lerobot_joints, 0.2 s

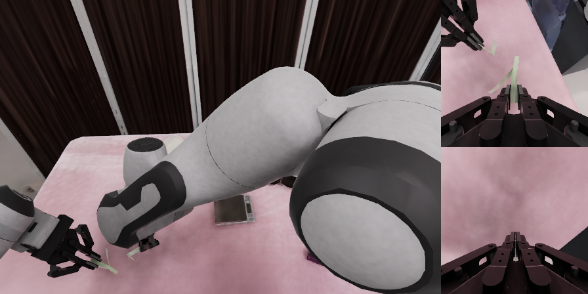R joints 35 28 20 -117 10 146 50, 331 268 79, -17 20 -97, -77 -63 0, 1. L joints 10 -4 29 -157 -28 130 123, 281 386 89, -1 -50 -87, -96 25 -14, 10. Camera 6 30 744, 73 5 -68, 3 -100 -3
{"right_j1.pos": 35.0, "right_j2.pos": 28.1, "right_j3.pos": 19.6, "right_j4.pos": -116.6, "right_j5.pos": 10.0, "right_j6.pos": 146.1, "right_j7.pos": 49.8, "right_grip.pos": 2, "left_j1.pos": 9.7, "left_j2.pos": -3.9, "left_j3.pos": 29.2, "left_j4.pos": -156.9, "left_j5.pos": -27.6, "left_j6.pos": 130.5, "left_j7.pos": 122.6, "left_grip.pos": 11}

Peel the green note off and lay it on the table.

{"right_j1.pos": 35.5, "right_j2.pos": 31.2, "right_j3.pos": 19.1, "right_j4.pos": -115.8, "right_j5.pos": 9.4, "right_j6.pos": 148.4, "right_j7.pos": 49.6, "right_grip.pos": 0, "left_j1.pos": 9.7, "left_j2.pos": -3.9, "left_j3.pos": 29.3, "left_j4.pos": -156.9, "left_j5.pos": -27.6, "left_j6.pos": 130.4, "left_j7.pos": 122.6, "left_grip.pos": 0}
